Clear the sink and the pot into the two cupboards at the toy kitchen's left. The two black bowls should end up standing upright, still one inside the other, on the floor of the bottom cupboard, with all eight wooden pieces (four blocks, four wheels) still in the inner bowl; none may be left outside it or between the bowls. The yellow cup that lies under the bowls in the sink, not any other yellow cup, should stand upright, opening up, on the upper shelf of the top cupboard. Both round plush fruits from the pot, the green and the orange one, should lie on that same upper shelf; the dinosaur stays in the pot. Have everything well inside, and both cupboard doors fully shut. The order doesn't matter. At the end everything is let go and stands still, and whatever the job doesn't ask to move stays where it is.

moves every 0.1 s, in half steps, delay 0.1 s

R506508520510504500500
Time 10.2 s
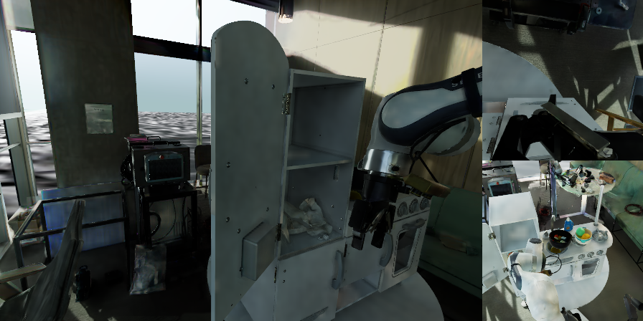C513 R572577365481596480420473447089e635485274

R512516539518506500500
R527532577539512500500
R542544604553518499500
R550548614560520498500
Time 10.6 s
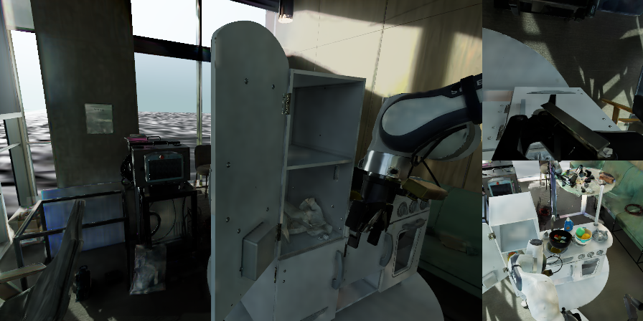C513 R572580373479597491418478447089e635485273

R553546609562520498500
R545538591553518499500
R538530575546516497500
R528520553533512497500
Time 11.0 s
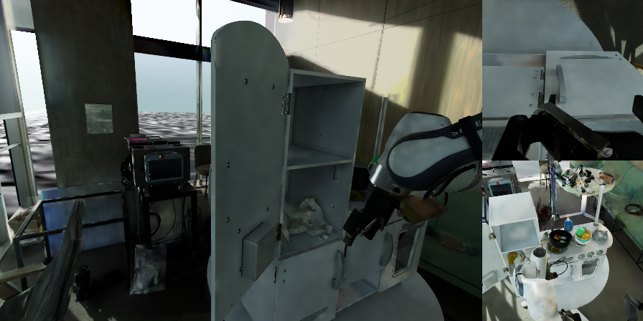C513 R579587389479596521414492450089e633484272

R521514539523510497500
R511508525515506497500
R509504516509504498500
R506502509505504497500
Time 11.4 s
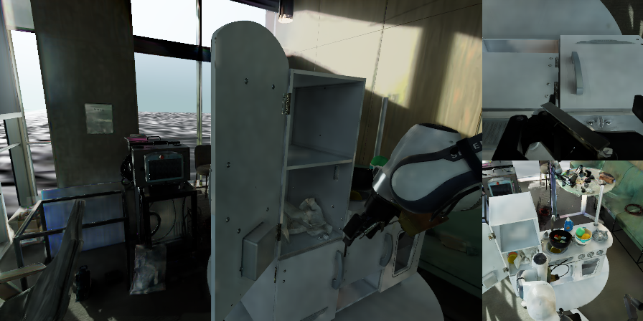C513 R581589395481593532412498453089e631484273

R507500506
R505500505
R505500505
R505500505
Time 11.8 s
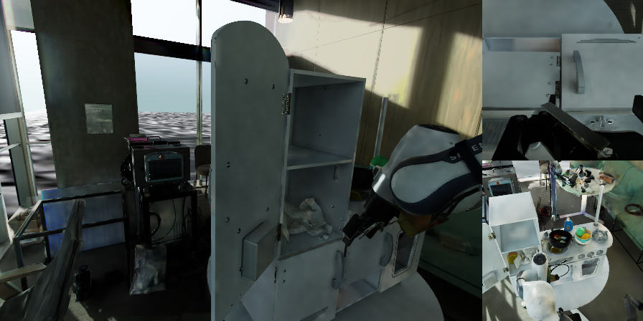C513 R581589395481592533412499453089e630484273

R504500503
hold
hold
hold
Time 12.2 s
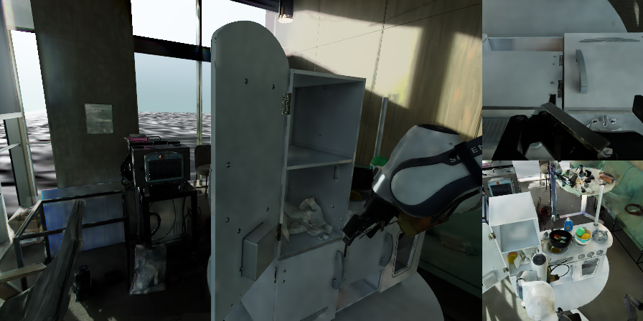C513 R582589396483592534411500454089e630484273

hold
R497516505496500499482
R496534511493500496482
R493550517489500496467
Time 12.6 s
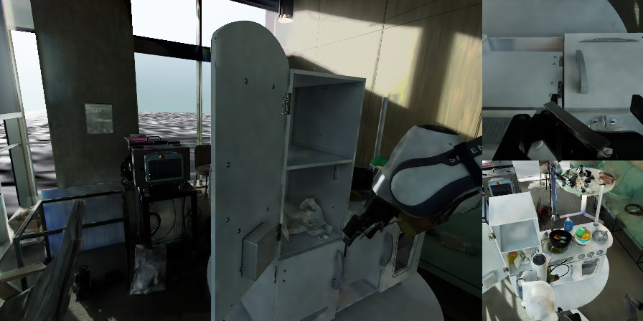C513 R582590396483592534411500454080e629484274

R489558524487498493477
R488560530487498493475
R485562536489498496484
R483564535491500496488
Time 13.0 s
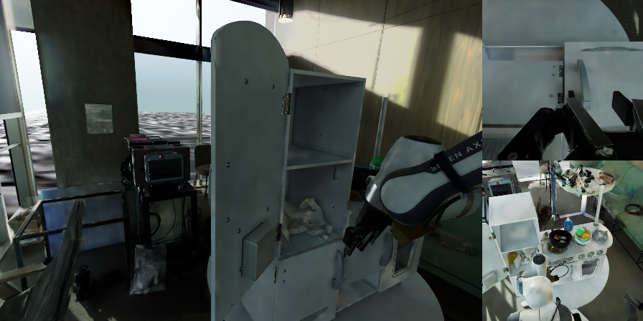C513 R582598397485595529411500454046e626482282

R483566533494500499500
R482558529496498499495
R483548525
R484528519
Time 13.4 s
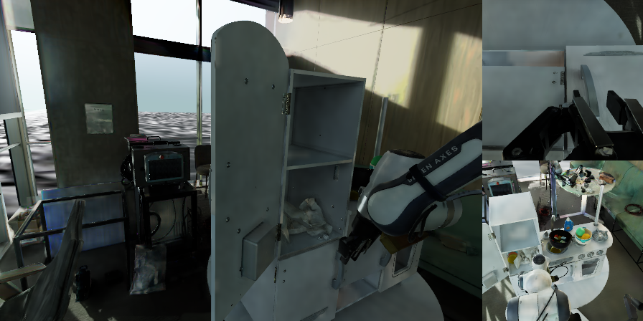C513 R581608400487595527411501454036e621480294

R485512515
R487502512498498502464
R488496508500498502464
R489496506500500502468
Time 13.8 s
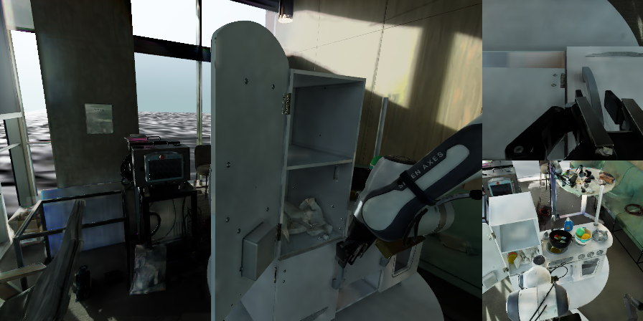C513 R580611402487596526411501454027e619481298

R489496506500500502477
R494498507500500502486
R496498507500500502488
R501498486494512501488
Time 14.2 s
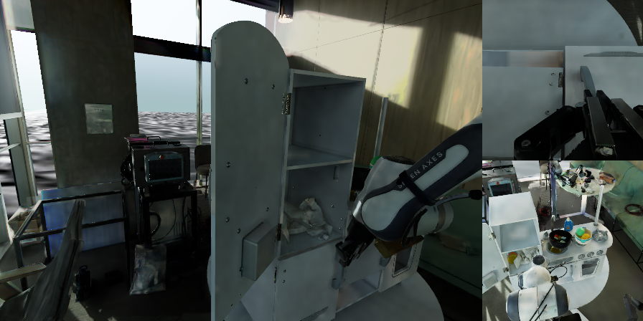C513 R579611401487596526411501454012e619481298

R507498467490522498488
R510498439484536497490
R515498413481544494490
R514498380475554491490
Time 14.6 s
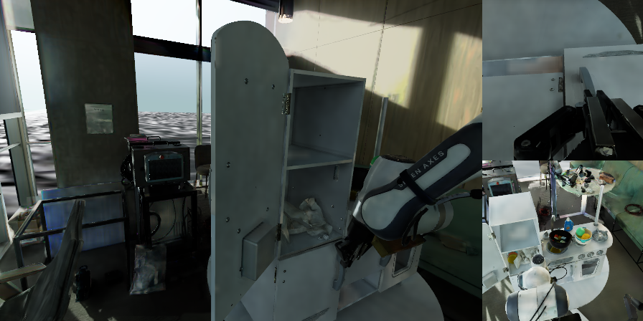C513 R580611399489597524407499463012e619481296

R511498355471564490490
R498500336471570492490
R486500328475574495490
R468500326482578498490
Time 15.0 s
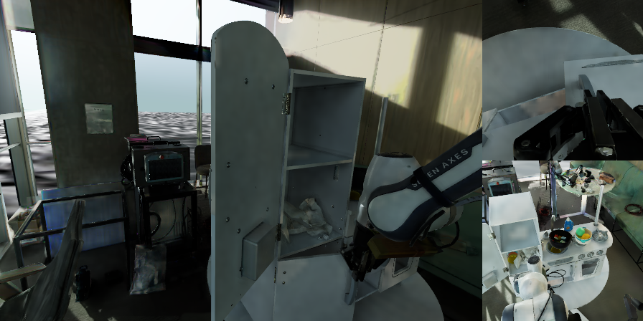C513 R582610383498599512400499493012e620481286

R451500329488580500490
R433500336496580501490
R419502345500582500490
R404502360504580501490
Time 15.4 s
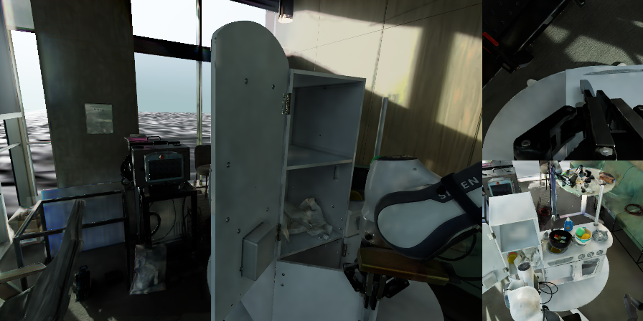C513 R576610361502600503406501533012e623484270

R395502375506580501490
R387500393506578501490
R383500411506576501490
R392500431504570501490
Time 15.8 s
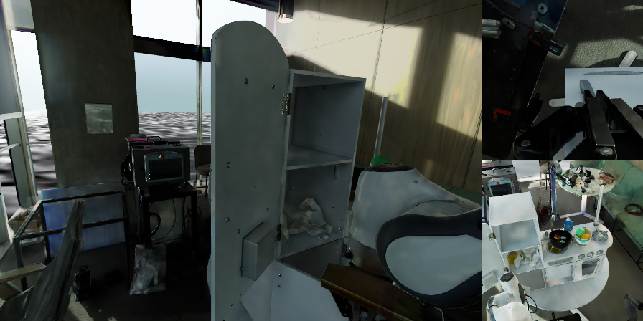C513 R560610342503600503427500568012e626488260

R400500447500564500490
R424500464498550500490
R446500477496538497490
R470500488496526497490
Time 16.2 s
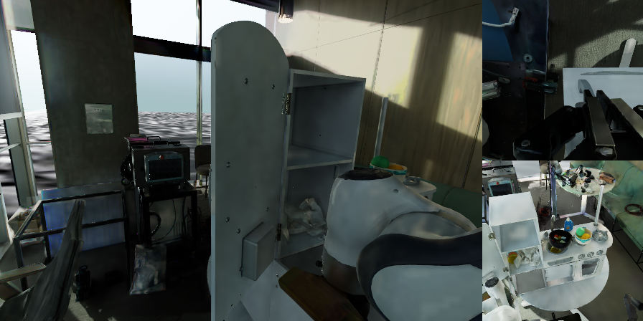C513 R546610333503600504449498586012e622488261

R487500493496516497490e479502494
R498500498498510498532e484506487
R506502499498506498532
R510502500499506496531
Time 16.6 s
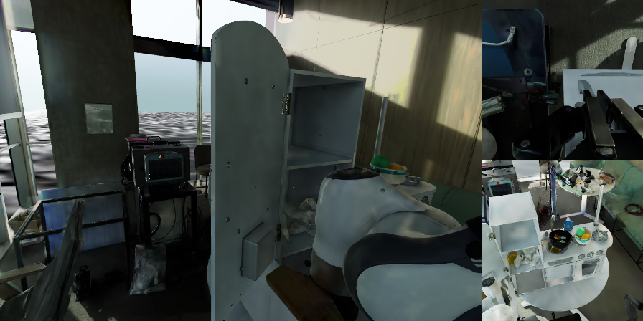C513 R541610332503600503455499589018e619487262

R512502500499504496522
R512500502501504496513
R510498502501502496505
R506498501
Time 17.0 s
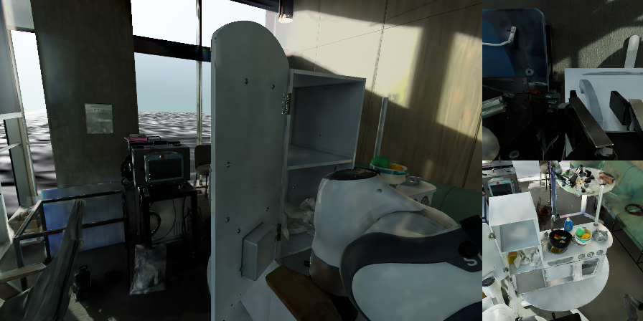C513 R542611332504600502456500590044e618487262

R504496501
hold
hold
hold
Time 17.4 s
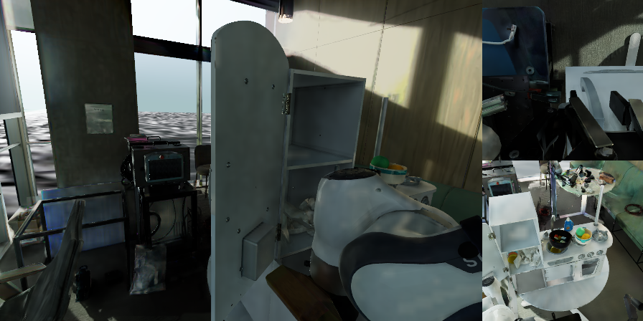C513 R543610332505600502457500590044e618488261

hold
R500478498
R498454498
R496404499
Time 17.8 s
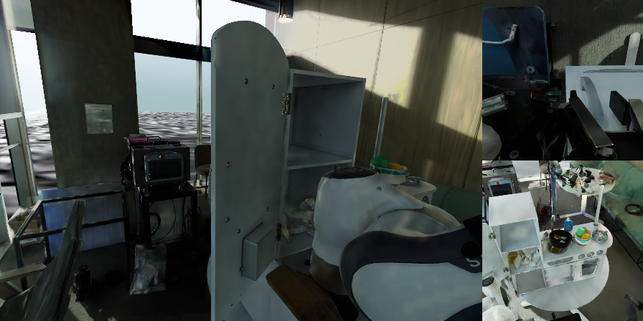C513 R543609332505600502457500590044e619488259

R496362501
R513344519505498503500
R531342531509498506500
R564362556515496507500
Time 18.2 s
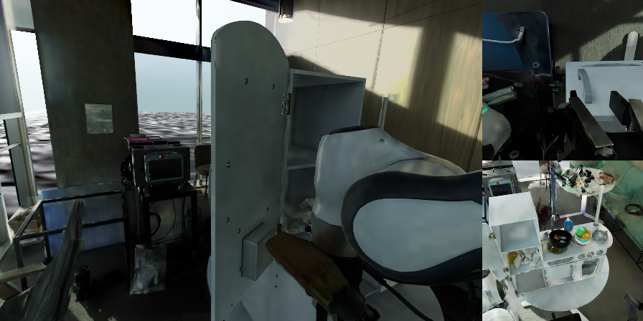C513 R542592333505600502458500591044e623492252

R589382575517494507500
R608398591521492508500
R616408601521490508500
R622414604521490508500
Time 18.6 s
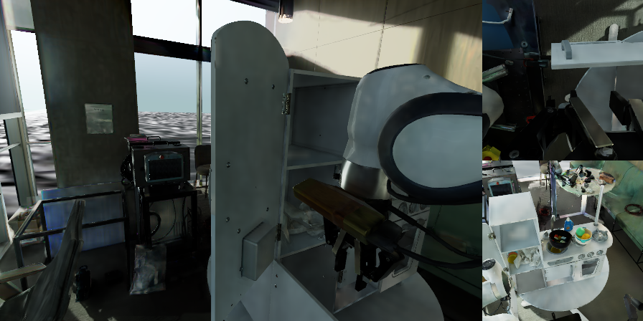C513 R553573343502599511458490590044e629499244

R624418605521492506500
R623420607521492506500
R619422608519492506500
R613424617519492508500
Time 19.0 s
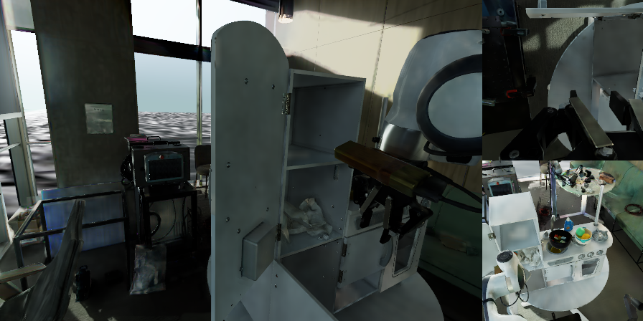C513 R571559358498597522458479588044e630503239

R606424630519492508500e474470529
R600432641516494509500e471450553
R596438652513496507500
R589448663509498506495
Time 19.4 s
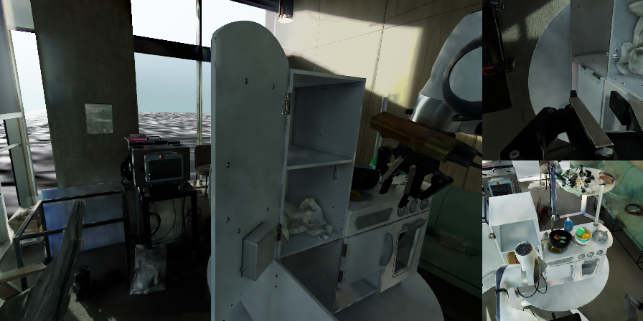C513 R586546373493594532459467585044e628502239

R583454674505498505495
R577462683503498507494
R576468691501500506500
R575474695501500506500
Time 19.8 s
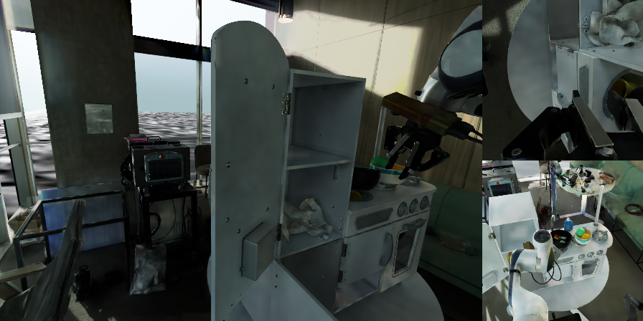C513 R598537393489592538462461584037e624493251

R577476695499500504500
R571482684499500504500
R563484672499500504500
R550492645499500504495
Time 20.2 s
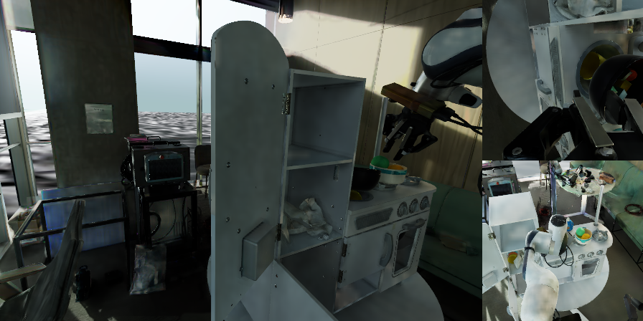C513 R608530416486591539466458584036e624484270

R541498622501500504495
R528506591
R521510569
R514516550
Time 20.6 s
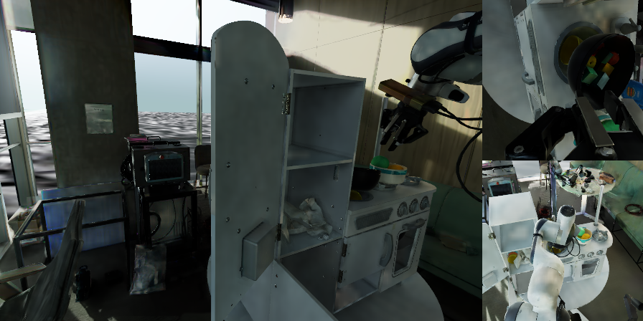C513 R613527429485590540468457585031e623481283

R513518537
R512522529
R511524525
R511526525
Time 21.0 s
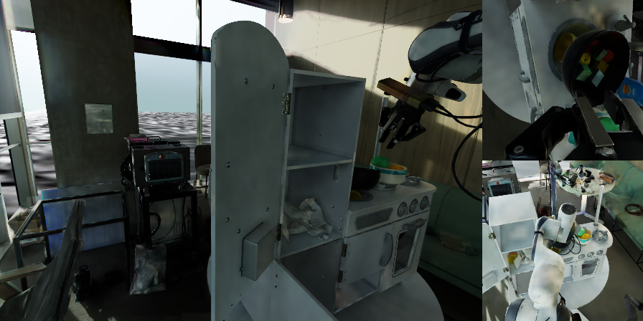C513 R614526432485590541469457584031e623481286

R511526525
R510524522
R504516519
R499506514
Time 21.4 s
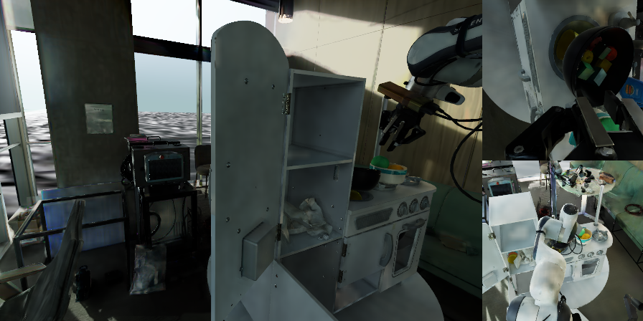C513 R615529433484591539467458585031e623481288

R495498505
R494494499
R497494495
R499496496
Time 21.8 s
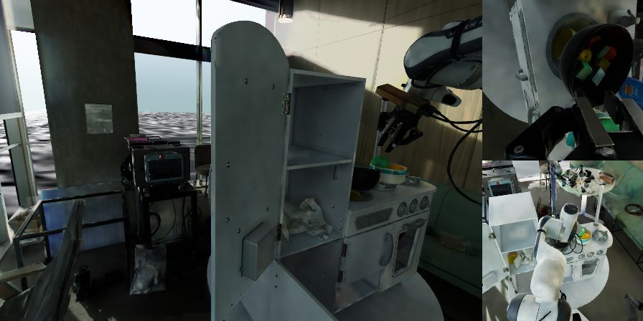C513 R615529435484591539467458584031e623481290

R499500494
R499500494
R499500494
R499500494
R499500494
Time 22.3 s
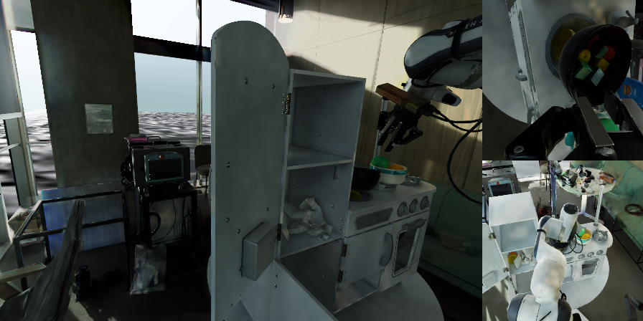C513 R615529435484590540467457584031e623481290

R501502494
R501504494
R501506496
R499504496
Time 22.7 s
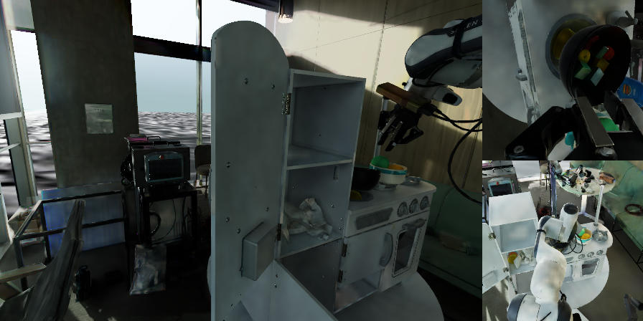C513 R615528435484590540467457584031e623481289

hold
hold
hold
hold
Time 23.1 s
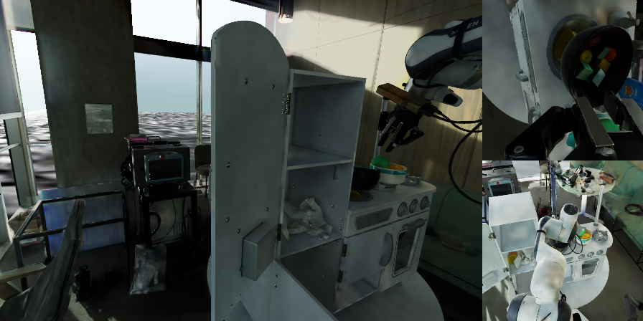C513 R615529434484590540467457584031e623481289

hold
R499518504486500499500
R499536506474500499500
R498560512454498497500
R498574522442498496500
R497578534445498497500
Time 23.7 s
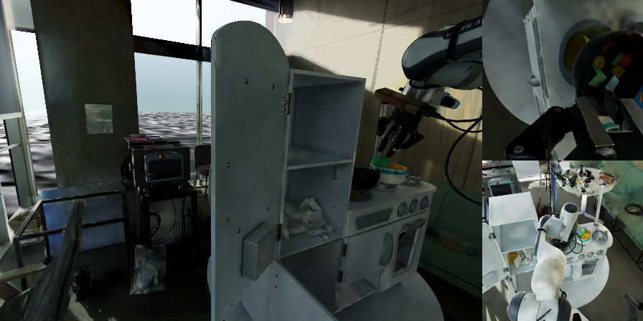C513 R614534432484595528466468588031e623481294

R498576540454498497500
R495570536468500498500
R492562527480500500500
R492554519488500500500
